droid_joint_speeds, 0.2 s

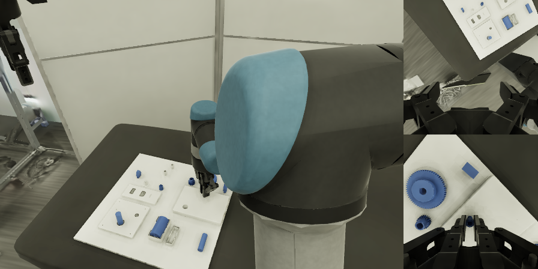R joints -158 -67 110 -133 -90 76, 459 84 49, 0 0 -100, -81 -59 0, 11. L joints -171 -106 86 -70 -90 50, 327 440 465, -1 0 -100, -65 -76 0, 85. Camera -123 -12 700, 79 14 -60, 18 -98 0

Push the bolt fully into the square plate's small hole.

[0.00, -0.06, -0.02, 0.09, 0.00, 0.00, 1.00, 0.00, 0.00, 0.00, 0.00, 0.00, 0.00, 0.00]
